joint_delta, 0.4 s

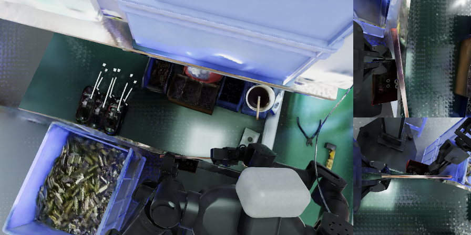R joints -42 -26 86 -120 -7 66 37, 214 73 13, -10 40 -91, 97 24 -1, 7. L joints 57 22 -1 -124 30 23 15, 158 260 -59, 57 -4 -82, 4 -100 7, 3. Camera 77 228 1367, 21 5 -98, 27 -96 0

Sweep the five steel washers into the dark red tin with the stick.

R507498505485503513492493 L500502499500502499502497
